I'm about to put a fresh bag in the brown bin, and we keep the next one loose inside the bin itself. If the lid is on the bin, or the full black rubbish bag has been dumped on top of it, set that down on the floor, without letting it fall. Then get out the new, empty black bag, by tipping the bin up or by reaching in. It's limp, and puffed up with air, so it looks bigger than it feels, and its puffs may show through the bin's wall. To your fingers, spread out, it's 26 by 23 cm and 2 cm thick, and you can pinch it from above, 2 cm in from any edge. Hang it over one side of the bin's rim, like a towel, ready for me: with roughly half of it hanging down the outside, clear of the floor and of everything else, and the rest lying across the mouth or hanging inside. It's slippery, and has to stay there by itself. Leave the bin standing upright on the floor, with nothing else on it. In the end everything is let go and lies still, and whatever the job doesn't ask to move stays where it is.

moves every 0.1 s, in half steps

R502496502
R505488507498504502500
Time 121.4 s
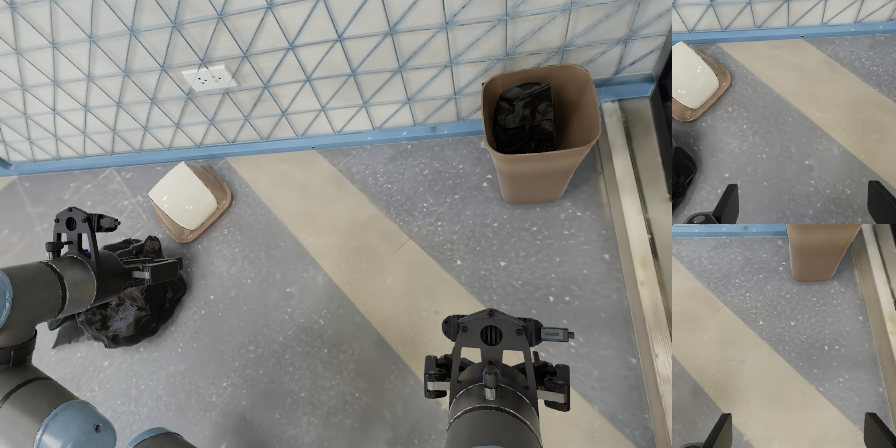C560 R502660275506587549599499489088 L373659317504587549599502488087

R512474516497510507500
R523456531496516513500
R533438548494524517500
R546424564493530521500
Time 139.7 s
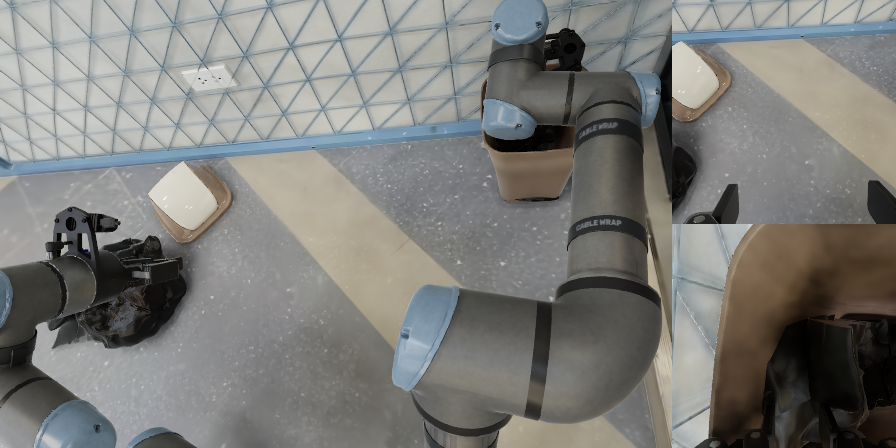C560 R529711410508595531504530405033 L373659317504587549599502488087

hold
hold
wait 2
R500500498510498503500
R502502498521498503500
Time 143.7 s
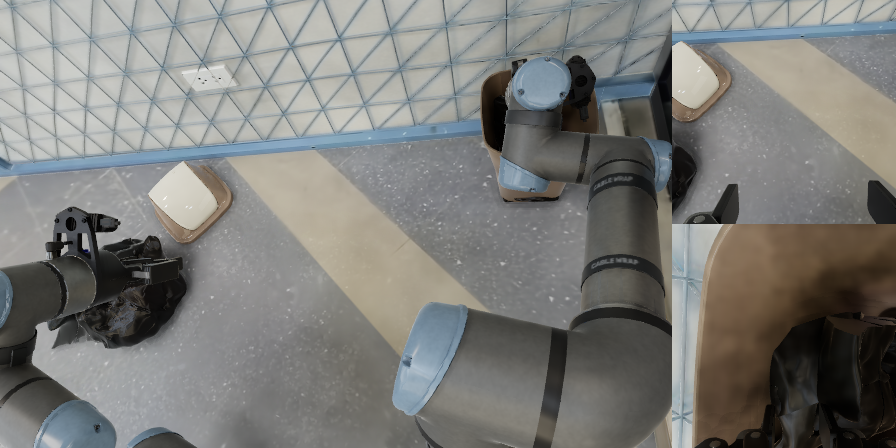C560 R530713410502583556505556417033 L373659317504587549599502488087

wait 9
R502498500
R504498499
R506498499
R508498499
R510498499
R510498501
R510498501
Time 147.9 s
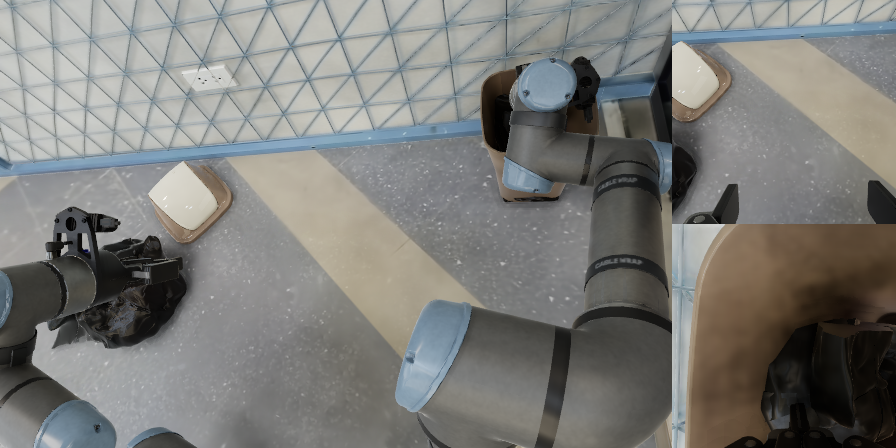C560 R531714410502583556505556417000 L373659317504587549599502488087

R500500500500500500530
R500500500500500500530
R500500500500500500530
R500500500500500500530
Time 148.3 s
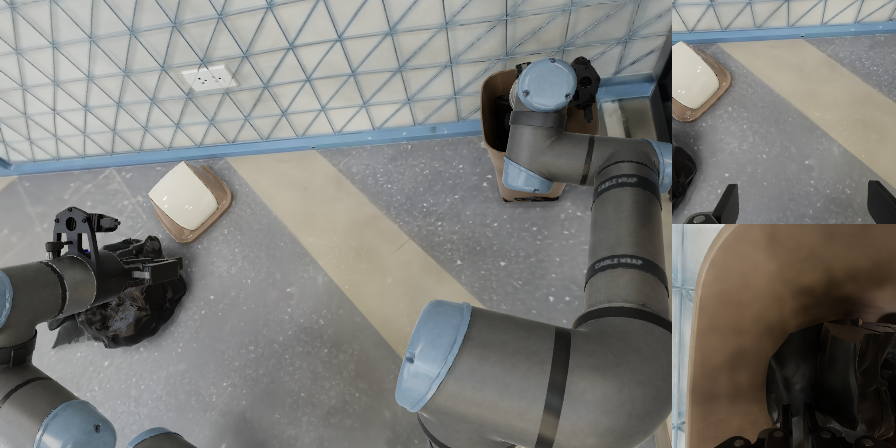C560 R531714410502583556505556417019 L373659317504587549599502488087

R500500500500500500518
hold
hold
hold
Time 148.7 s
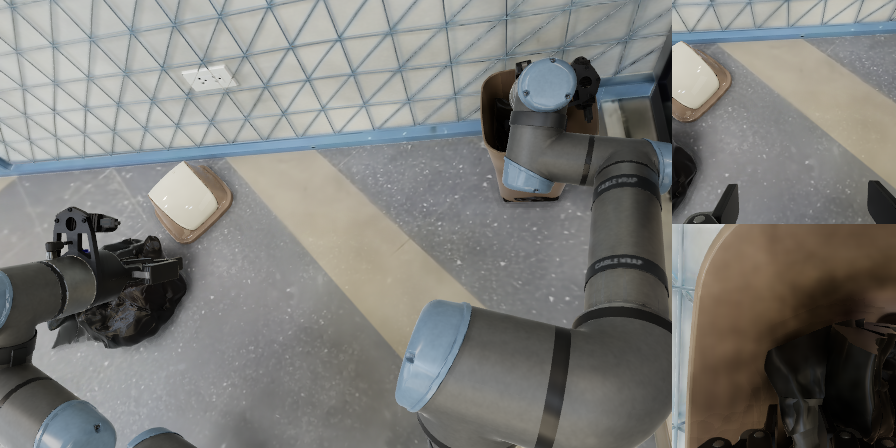C560 R531714410502583556505556417030 L373659317504587549599502488087

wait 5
R500502502
R500504502
R501506504
R503506504
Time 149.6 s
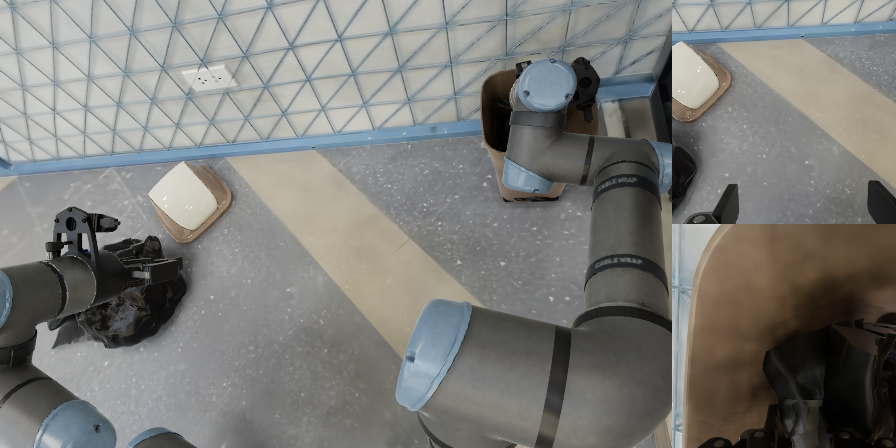C560 R531714410502583556505556417030 L373659317504587549599502488087

R503506504
R503504506
R503504506
R503504506
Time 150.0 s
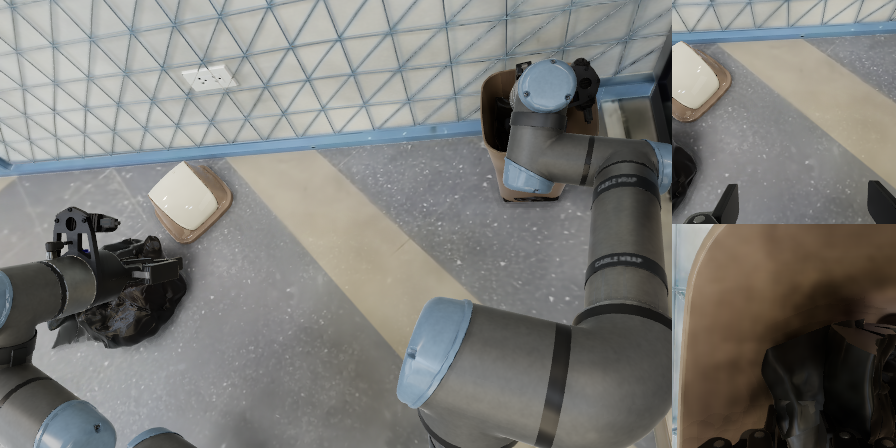C560 R532715410502583556505556417030 L373659317504587549599502488087

R503504506
R503506504
R503506504
R503506504
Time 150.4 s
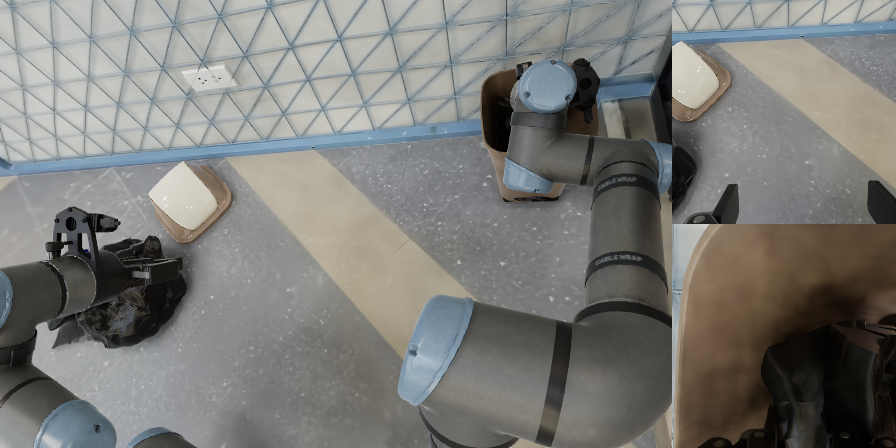C560 R532716411502583556505556417030 L373659317504587549599502488087

R503504504
R503502504
hold
hold
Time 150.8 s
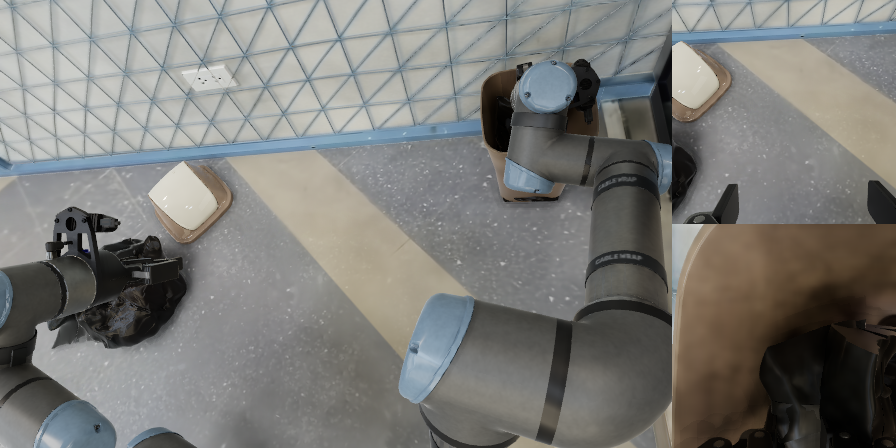C560 R532717411502583556505556417030 L373659317504587549599502488087

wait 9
R499506496490506499500
R499512494482508499500
R499512492482510499500
R499514492476510499500
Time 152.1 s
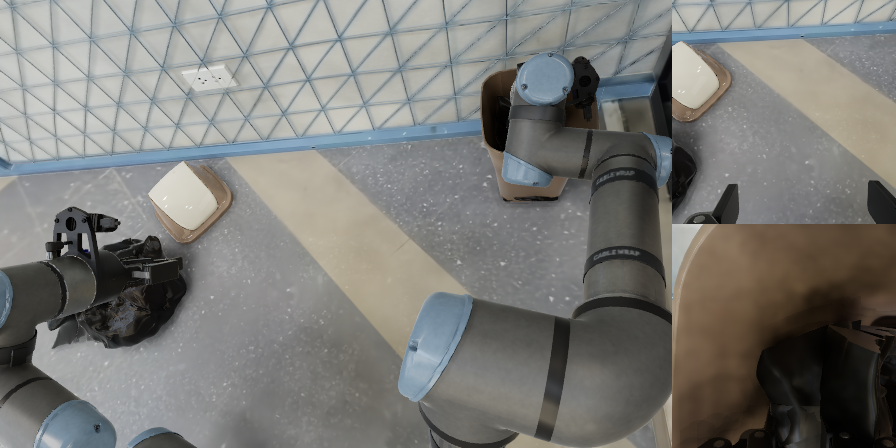C560 R533717411503585552503552414030 L373659317504587549599502488087

R501516494474510500500
R501514494476510501500
R501514492478510501500
R499512492482508501500
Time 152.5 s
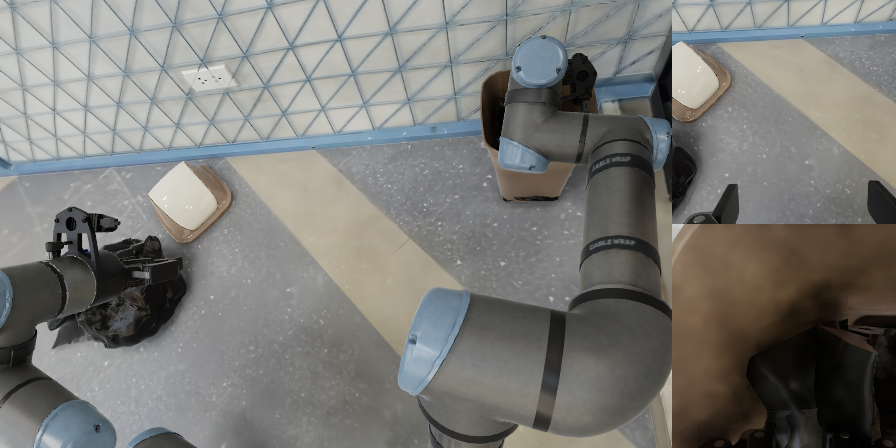C560 R533719410505590543499543410030 L373659317504587549599502488087

R499510490486508500500
R499508490488506500500
R499506492492506501500
R499506492494504501500
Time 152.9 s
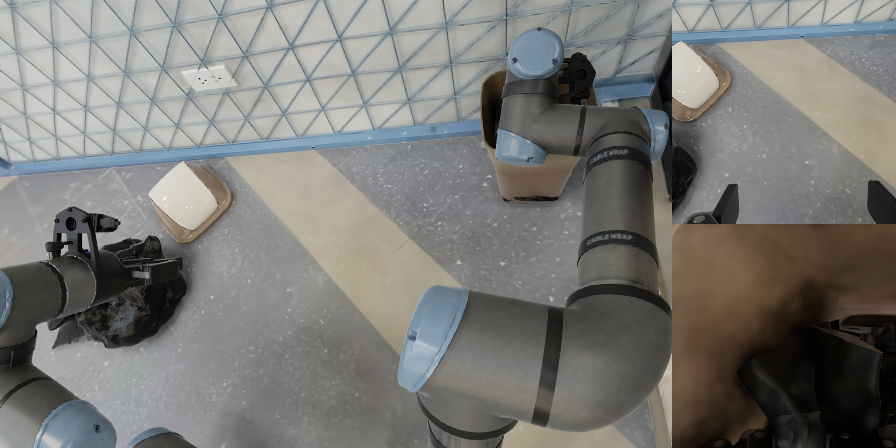C560 R533720409506592538497538408030 L373659317504587549599502488087

R499506494
R499506494496502501500
R497506494
R497506492496502501500
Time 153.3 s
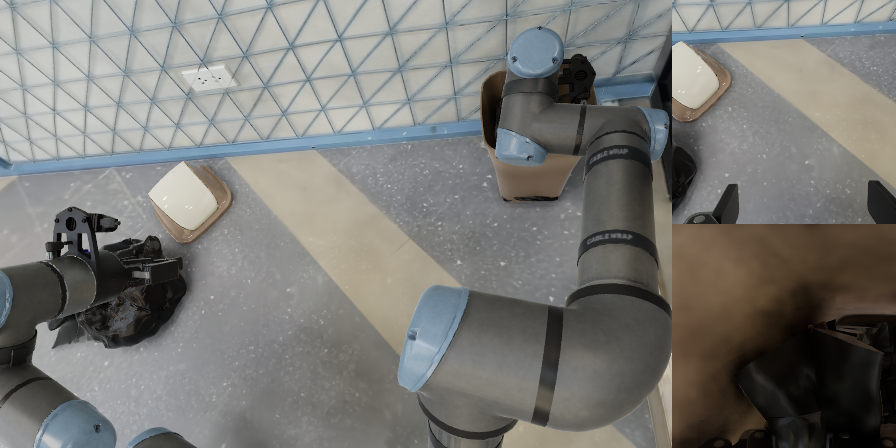C560 R533720408506593537496537407030 L373659317504587549599502488087

R497506492
R497506492496502501500
R499508494
R499508494
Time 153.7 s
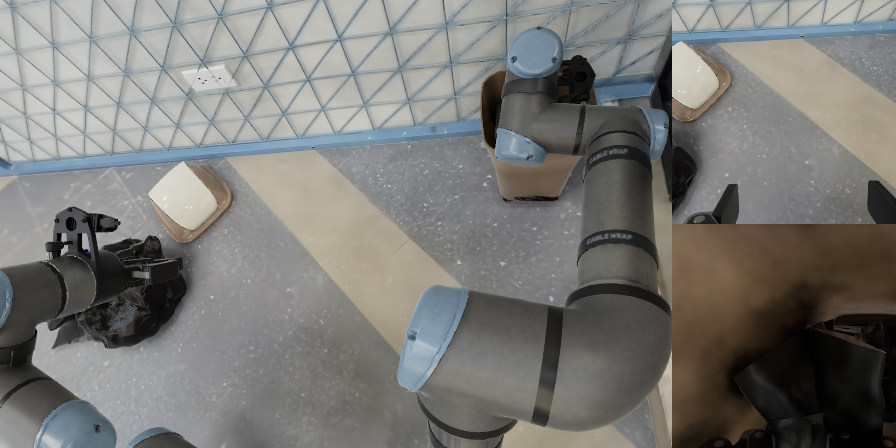C560 R533721408506593535496536407030 L373659317504587549599502488087

R499508496496502501500
R497508496
R497508496
R498504498
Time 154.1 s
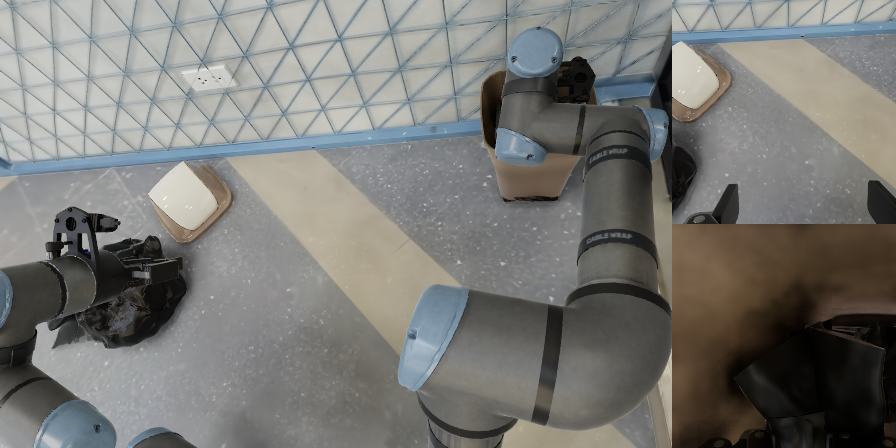C560 R533722407506594534495535406030 L373659317504587549599502488087

R498504498
hold
hold
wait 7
R500500500500500500471
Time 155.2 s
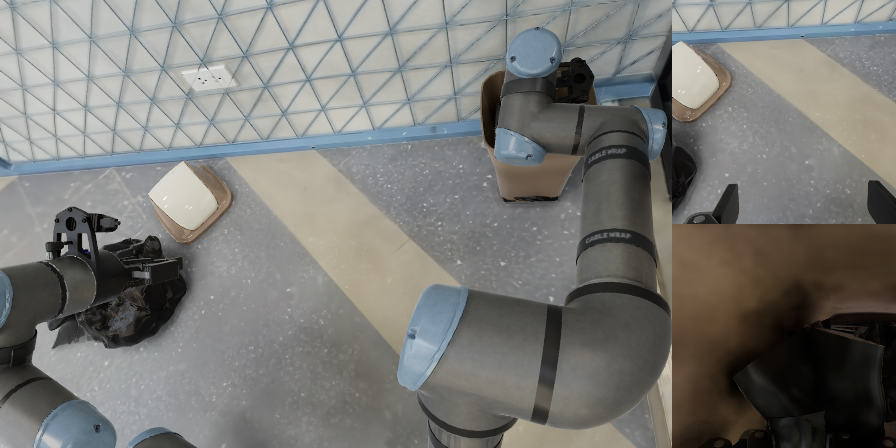C560 R533722407506594534495534406030 L373659317504587549599502488087

R500500500500500500471
R500500500500500500471
hold
R500500500500500500481
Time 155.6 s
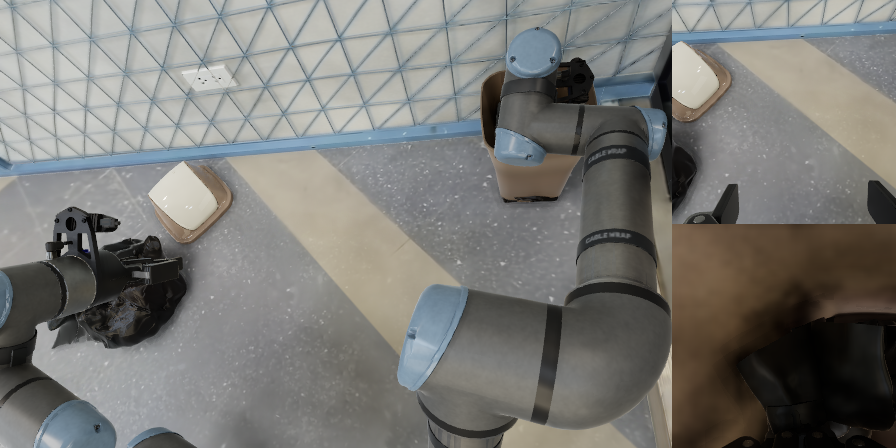C560 R533722407506594534495534406001 L373659317504587549599502488087

hold
hold
hold
hold
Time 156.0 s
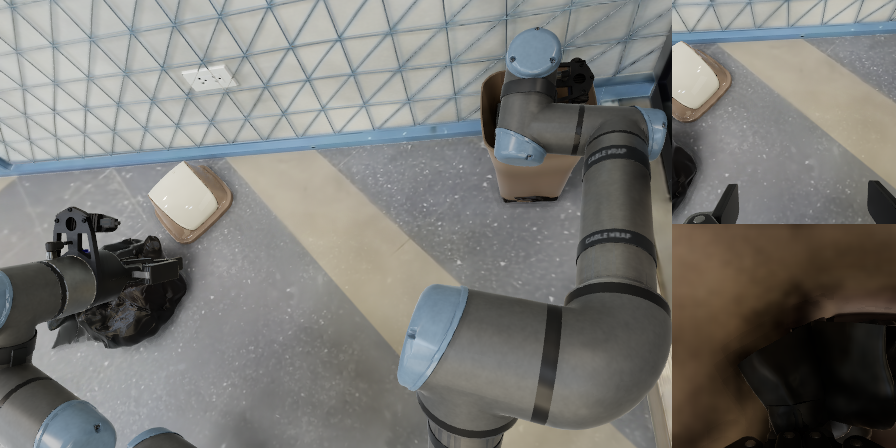C560 R533722407506594534495534406000 L373659317504587549599502488087

hold
hold
hold
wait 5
R502474488493490491515
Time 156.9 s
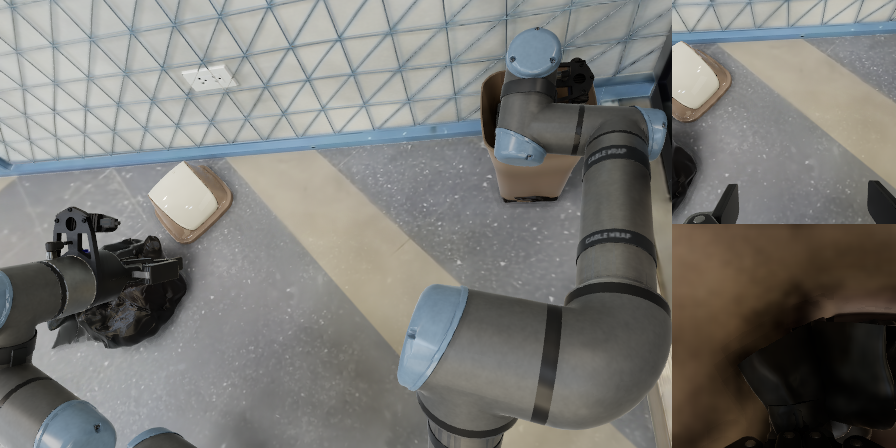C560 R533722407506594534495534406000 L373659317504587549599502488087

R504450475487482482515
R503450477487482482515
R503454481492486485515
R501468490495492491506
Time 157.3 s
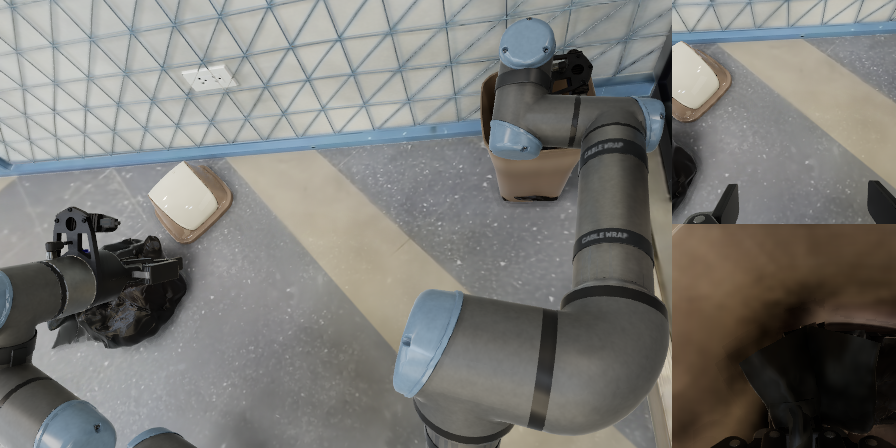C560 R533718404510595530503529404015 L373659317504587549599502488087

R501480494497496494500
R500486498
R500488500
R500492500
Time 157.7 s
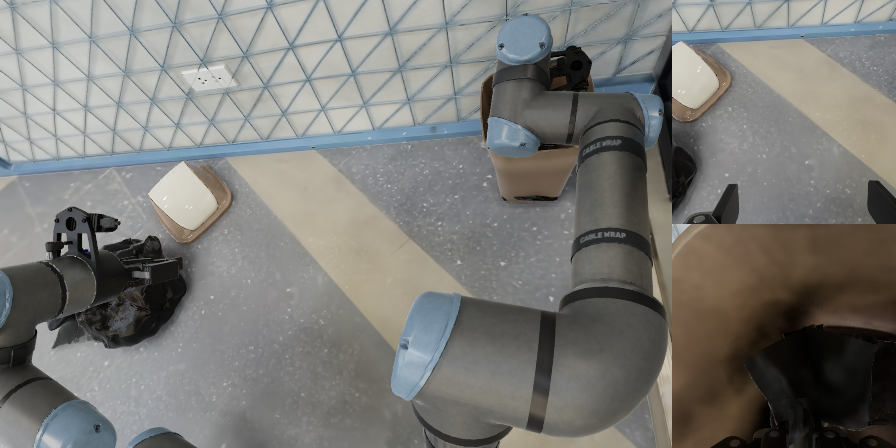C560 R533717404512595529504528404015 L373659317504587549599502488087

R500494500
hold
hold
hold
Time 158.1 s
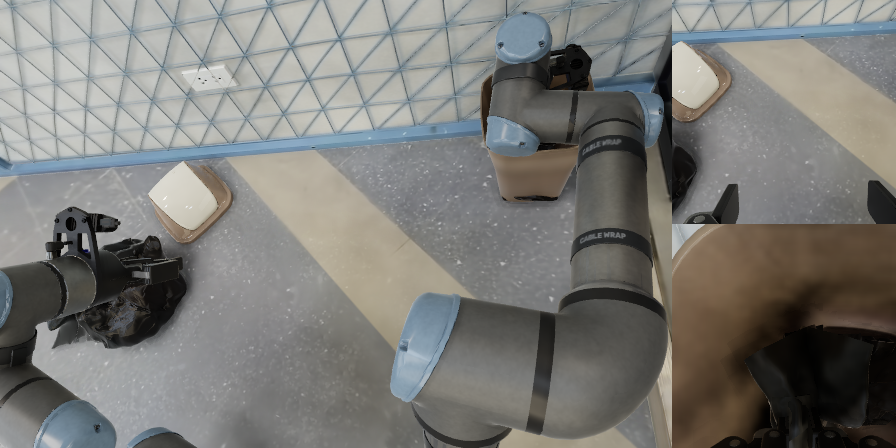C560 R533716404512595529505528404015 L373659317504587549599502488087

hold
hold
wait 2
R499482494
R500460488
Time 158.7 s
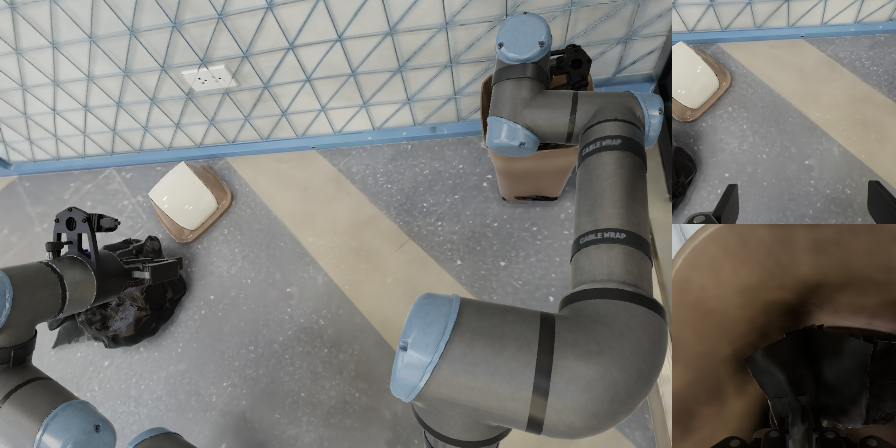C560 R533716404512595529505529404015 L373659317504587549599502488087

R508456487500498498500
R517458491501496496500
R523466495501494494500
R528476498499494492500
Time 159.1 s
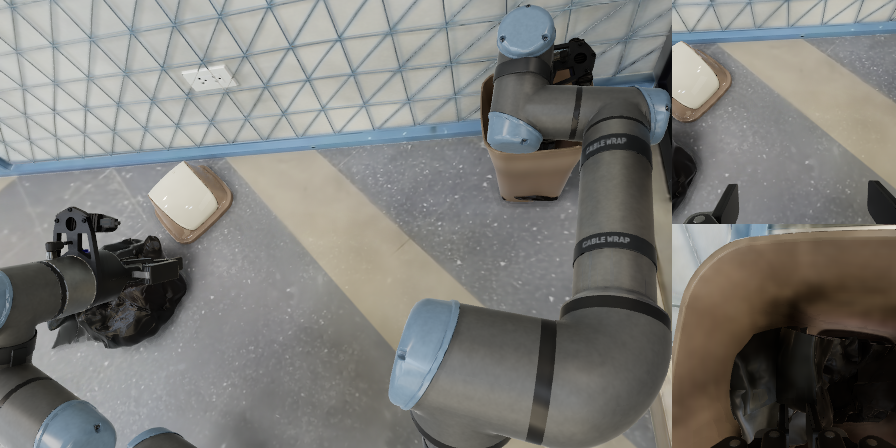C560 R534711402512595529506529404015 L373659317504587549599502488087

R528480498499496492500
R526484500499496492500
R522488501499496494500
R520488501499496494500
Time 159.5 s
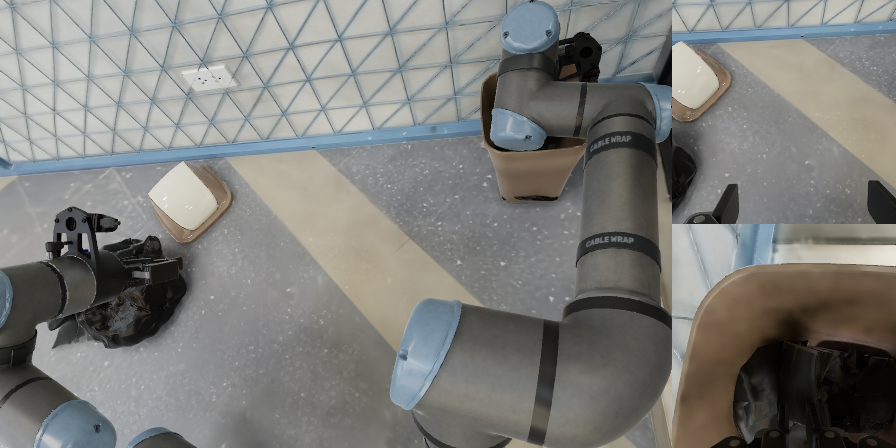C560 R537709402514595529509528404015 L373659317504587549599502488087

R518490501499496494500
R518492501
R518494501
R516494502499498496500
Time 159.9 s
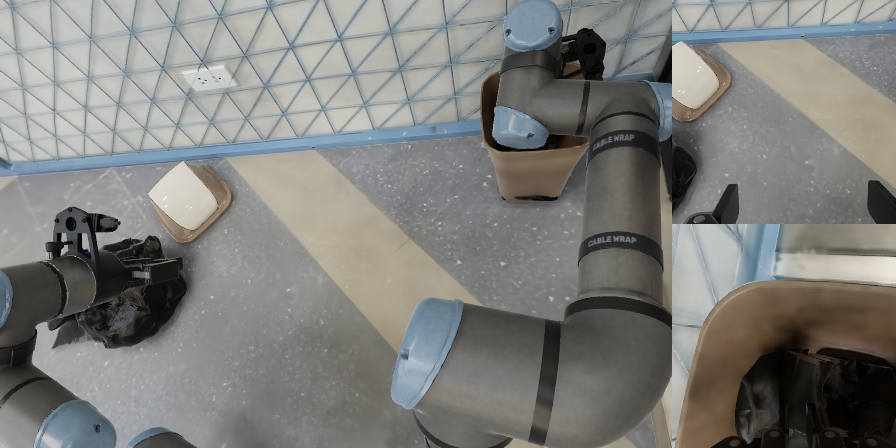C560 R539708403516594529510528404015 L373659317504587549599502488087

R516496500
R514498500
R514498500499498496500
R512498500
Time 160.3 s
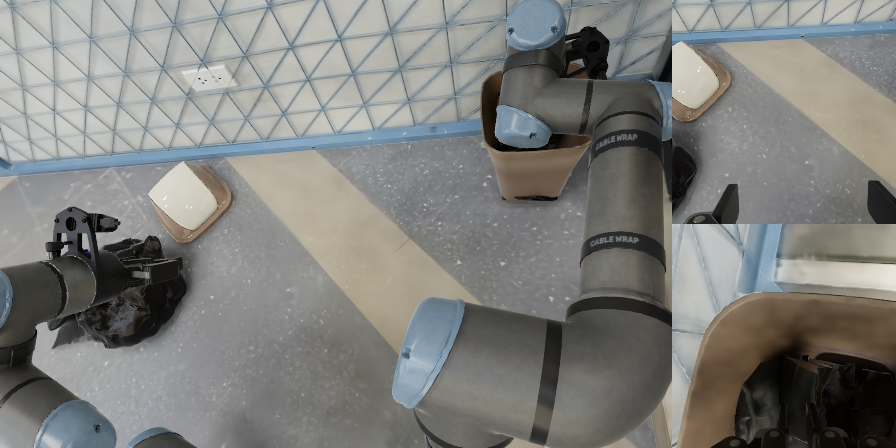C560 R540708402517594529511527404015 L373659317504587549599502488087

R512498502
R512498502
R510498503499498496500
R510498503
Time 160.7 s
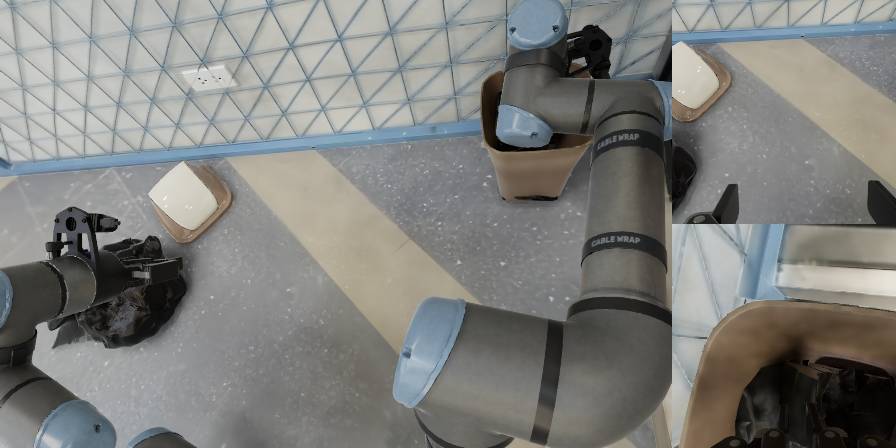C560 R542708403518594529512527405015 L373659317504587549599502488087

R510498503
R510500501
R510500501499498496500
R512500500
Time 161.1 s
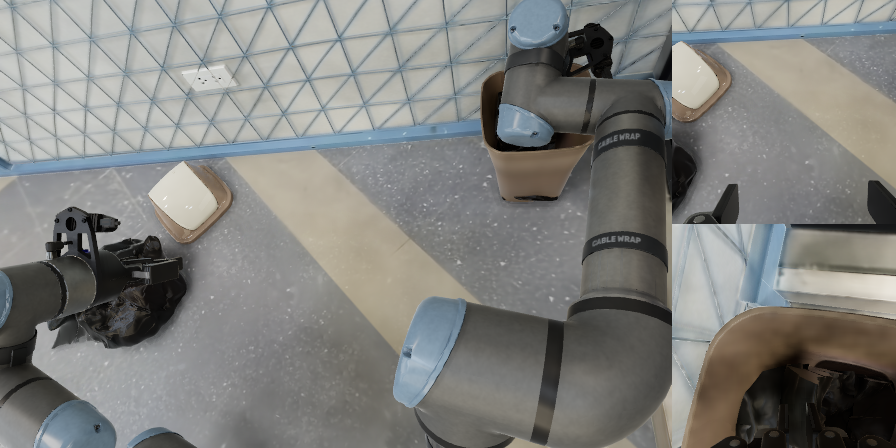C560 R542707403518594529513527405015 L373659317504587549599502488087

R510500501
R508502501
R506502501
R504502501
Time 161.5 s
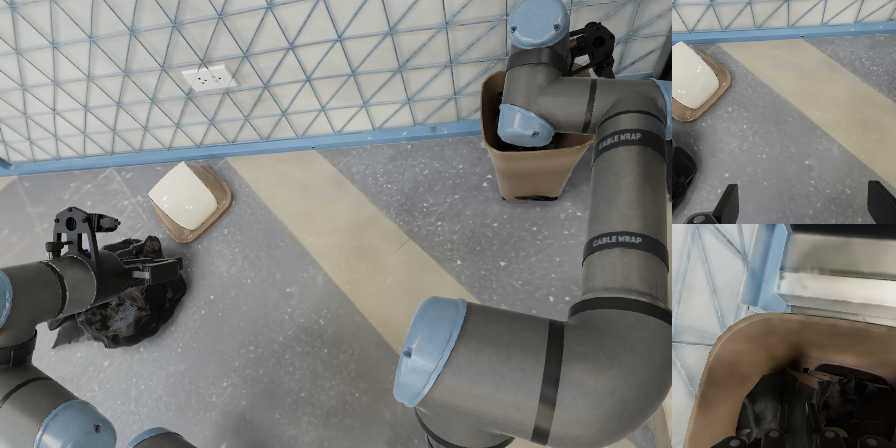C560 R543707403519594529514527405015 L373659317504587549599502488087

R504502501
hold
hold
hold
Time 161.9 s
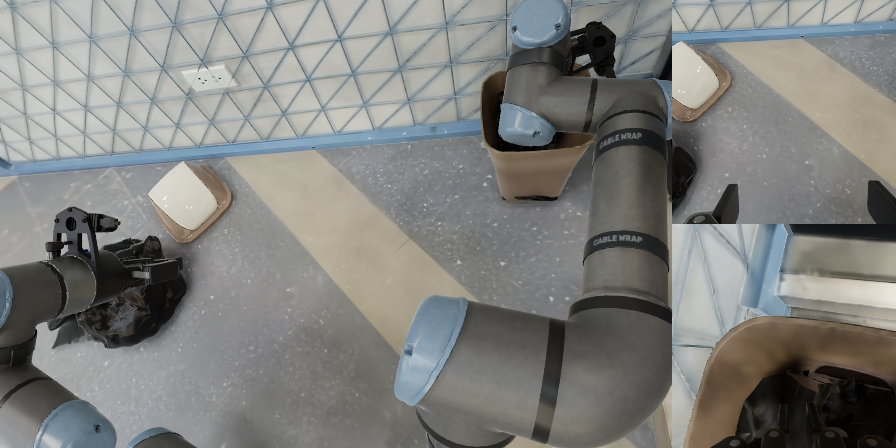C560 R544707403519594529514527405015 L373659317504587549599502488087

hold
hold
R488502498500498500540
R477504497500498498540
R469504496500498498540
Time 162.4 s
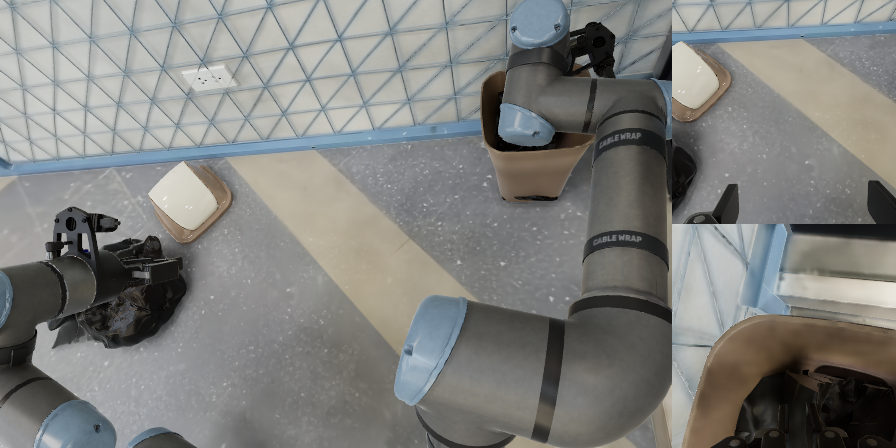C560 R543708403519594529514527405021 L373659317504587549599502488087

R465504495500498498540
R465502495502498498536
R467498495502498498520
R469498496502498498507
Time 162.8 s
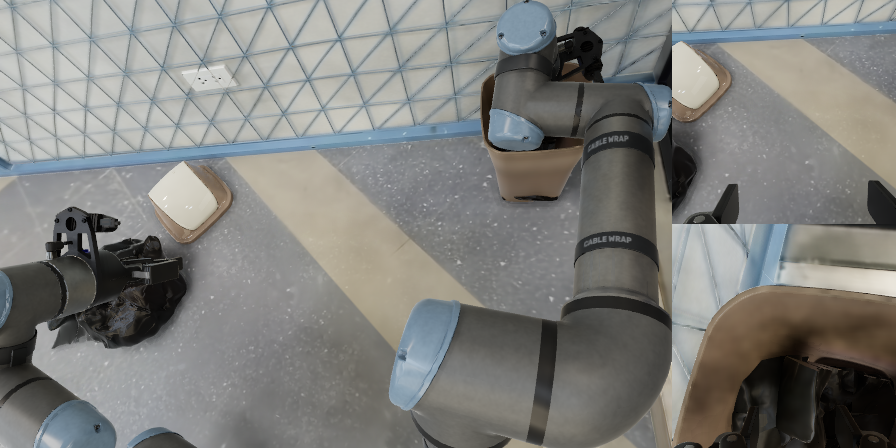C560 R539709402520594529515526405057 L373659317504587549599502488087

R469498496502498498507
R471498496
R473498498
R477498497
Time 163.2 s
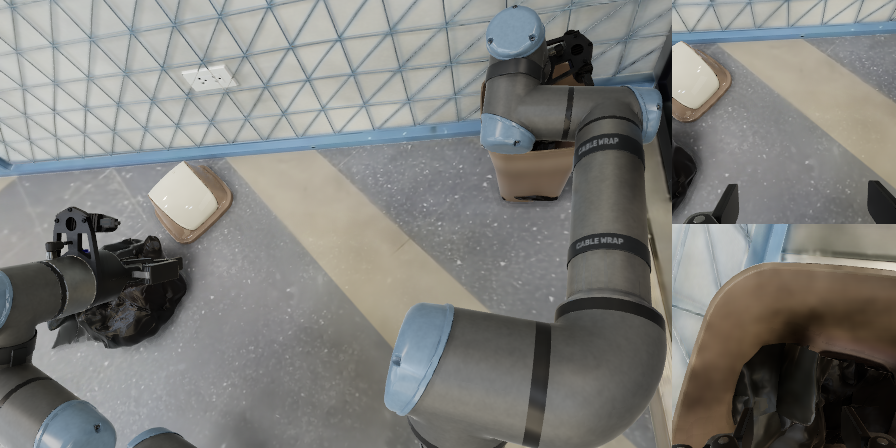C560 R536709402520593529516526405062 L373659317504587549599502488087

R479498497
R481496497
R483496496502498498500
R484496498
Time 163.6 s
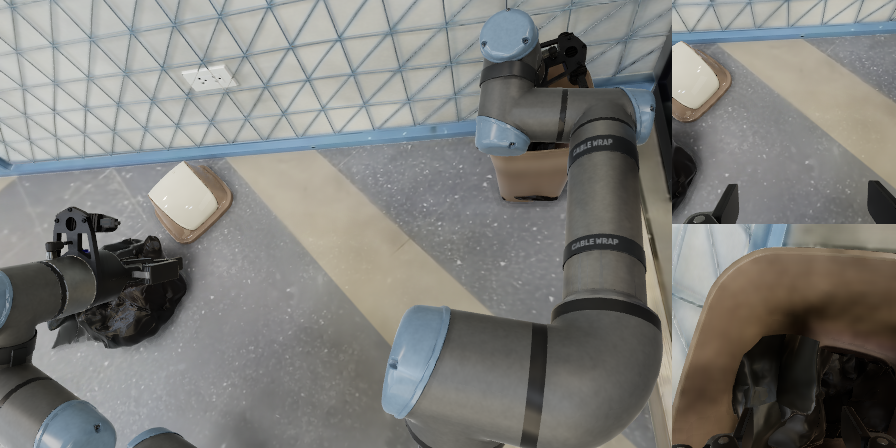C560 R534709402521593529517526405062 L373659317504587549599502488087

R486496498
R486496498
R488496498
R488496498
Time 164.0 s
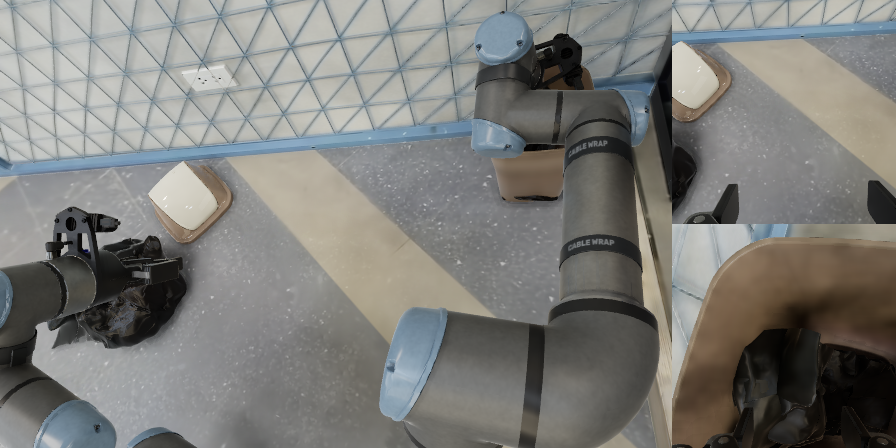C560 R533709402521593530517526405062 L373659317504587549599502488087

R488496498
R488496498
R488496498
R490496497
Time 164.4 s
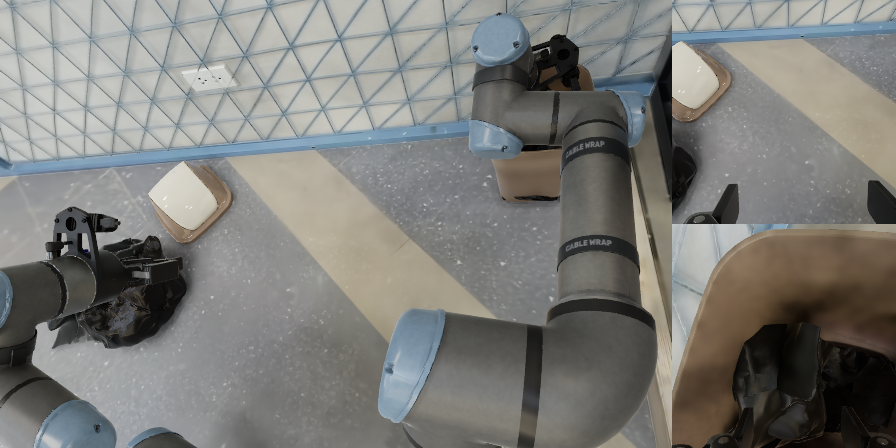C560 R532710402521593530518526405062 L373659317504587549599502488087

R490496497
R490496499
R490496499
R488496500
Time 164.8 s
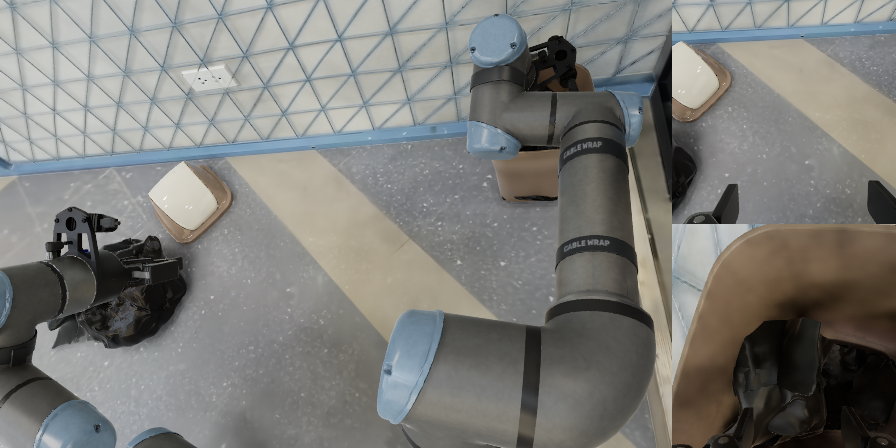C560 R531710401521593530518526405062 L373659317504587549599502488087

R490496499
R492496499
R494496499
R496496499
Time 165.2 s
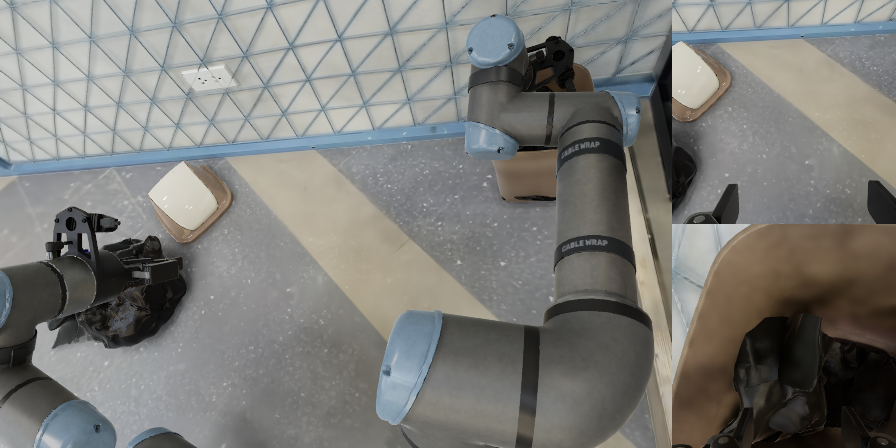C560 R530710401521593530518526405062 L373659317504587549599502488087

R496496499
R498496498
hold
hold
